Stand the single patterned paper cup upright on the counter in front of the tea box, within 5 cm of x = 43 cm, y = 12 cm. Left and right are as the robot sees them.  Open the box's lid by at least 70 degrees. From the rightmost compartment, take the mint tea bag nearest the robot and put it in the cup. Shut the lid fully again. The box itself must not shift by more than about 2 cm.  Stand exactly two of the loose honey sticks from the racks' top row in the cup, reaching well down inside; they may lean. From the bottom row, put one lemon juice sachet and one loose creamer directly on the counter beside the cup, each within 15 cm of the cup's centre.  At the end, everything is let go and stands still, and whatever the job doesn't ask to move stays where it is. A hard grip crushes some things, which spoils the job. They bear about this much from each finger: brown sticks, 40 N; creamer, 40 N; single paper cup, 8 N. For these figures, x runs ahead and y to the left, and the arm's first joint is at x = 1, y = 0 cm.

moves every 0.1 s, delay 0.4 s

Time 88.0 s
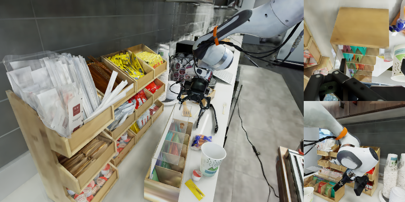C529 R542610418467573440592512463088e621493376

R501498498
R501498499
R501498499
R501499499
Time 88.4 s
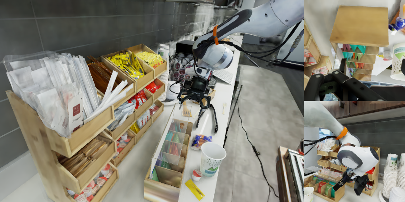C529 R543610417467572439592512464088e621493377

R501499499
R501499499
R501499499
R501499499
hold
R501500499
R502500498
R501501499
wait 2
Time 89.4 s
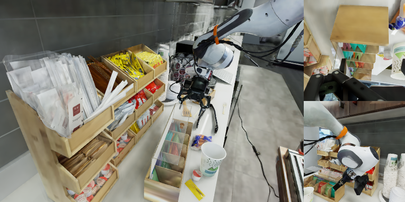C529 R543609417467572439592512464088e621493376

hold
hold
R495506496502504503474
R490512492504508506474
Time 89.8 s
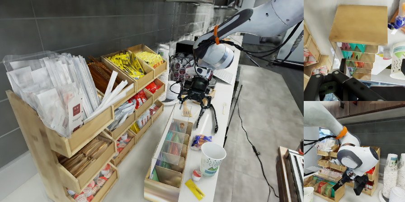C529 R543609417467572439592512464088e621493376

R485519486504509508476
R483523480504508508486
R486519484503505506500
R488518486503503505500
R488515489503502504500
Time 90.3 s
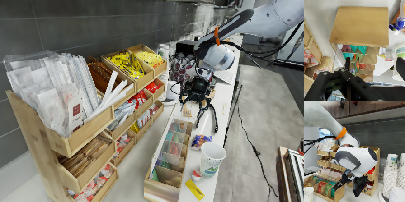C529 R543610417465572441591513461075e621492376

R489513492503501504500
R490513493502501503500
R491513494502501503500
R491513495502501503500e498503505
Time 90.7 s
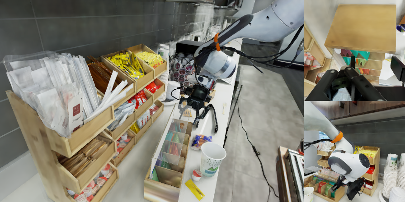C529 R539617411458572444588517456061e621492374

R492512498502501503500e499503506
R492511498502501503500
R494511500502501503500
R494511500502501503500
